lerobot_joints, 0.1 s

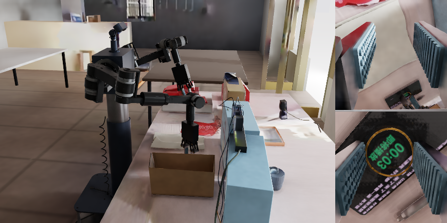R joints -11 50 -72 85 81 -13, 482 -322 31, 0 1 -100, 71 -71 0, 40. L joints -21 76 -78 83 -84 44, 454 49 269, 31 -14 -94, 89 -31 34, 33. Camera 522 -1835 852, -10 93 -34, 99 11 0
{"right_j1.pos": -10.5, "right_j2.pos": 49.9, "right_j3.pos": -71.6, "right_j4.pos": 84.6, "right_j5.pos": 80.9, "right_j6.pos": -13.2, "right_grip.pos": 47, "left_j1.pos": -21.5, "left_j2.pos": 76.2, "left_j3.pos": -77.9, "left_j4.pos": 83.4, "left_j5.pos": -83.9, "left_j6.pos": 44.0, "left_grip.pos": 39}

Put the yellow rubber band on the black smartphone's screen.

{"right_j1.pos": -10.7, "right_j2.pos": 50.0, "right_j3.pos": -71.5, "right_j4.pos": 84.4, "right_j5.pos": 80.7, "right_j6.pos": -13.2, "right_grip.pos": 46, "left_j1.pos": -21.3, "left_j2.pos": 76.5, "left_j3.pos": -77.6, "left_j4.pos": 83.5, "left_j5.pos": -83.6, "left_j6.pos": 44.2, "left_grip.pos": 41}
